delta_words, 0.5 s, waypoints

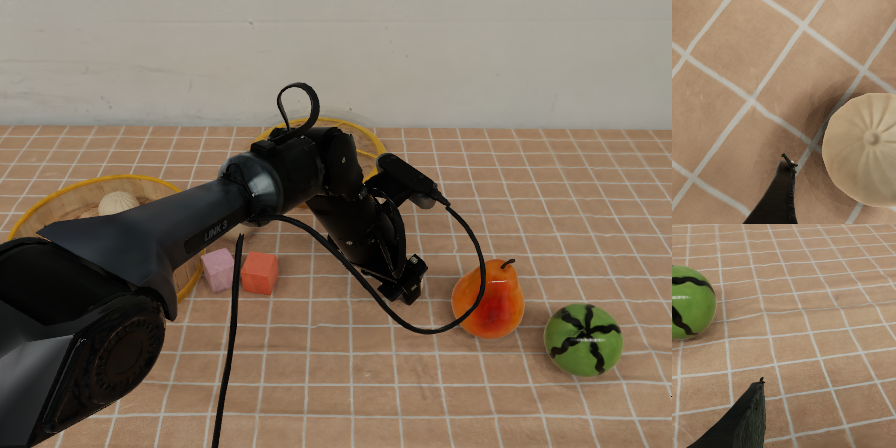R 374 397 155, 20 40 90, 98 -6 -19, 100. L 68 487 453, 38 89 23, 56 -3 -83, 73. Camera 525, 1 67 74, 100 -1 0

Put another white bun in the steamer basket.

R right 0 tipaway 0 L right 12 down 16 away 4 tipaway 1 open 1
